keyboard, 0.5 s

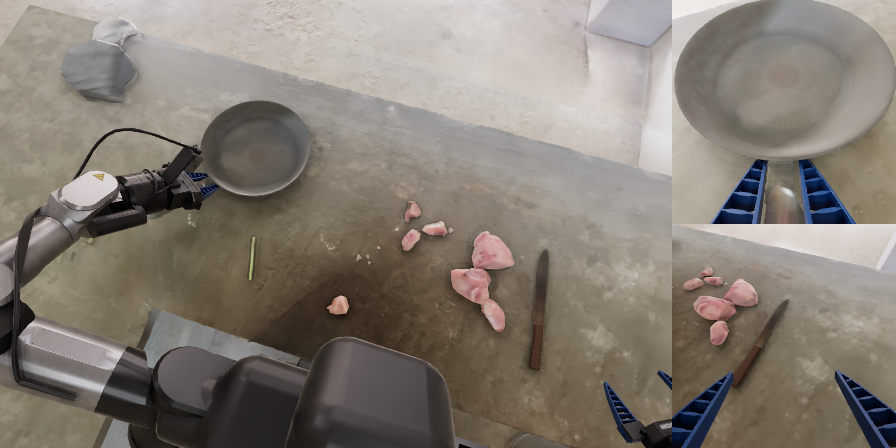R 544 772 -66, -15 60 78, 98 1 19, 101. L -297 882 377, 54 69 49, 68 -1 -74, 27. Camera 931, 0 96 29, 100 0 0

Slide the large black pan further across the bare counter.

R> x1 L> r12 k1 j1 x27
